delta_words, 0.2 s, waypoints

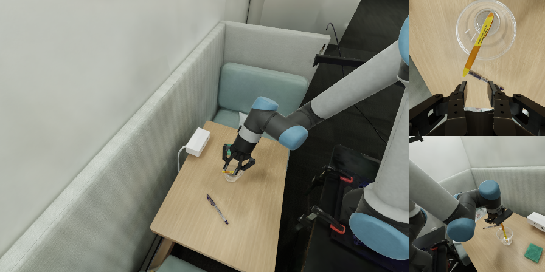R 142 669 412, -29 90 -31, 89 13 -44, 31. Camera 817, 4 75 65, 100 -6 0

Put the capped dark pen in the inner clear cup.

R up 1 near 6 tipaway 1 ccw 2 open 1
